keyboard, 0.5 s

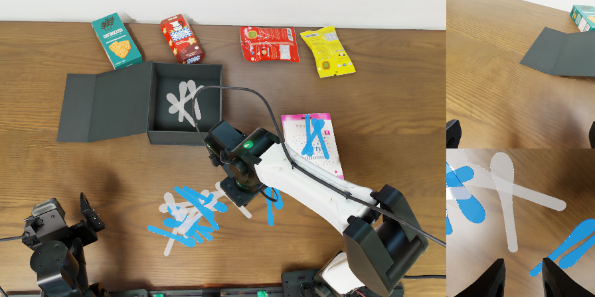R 107 841 202, 5 100 -4, 75 -1 66, 28. L -278 789 150, -34 39 85, 91 -8 40, 90. Camera 924, 6 94 34, 100 -7 0

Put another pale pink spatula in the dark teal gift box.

R> d1 f18 s6 q1
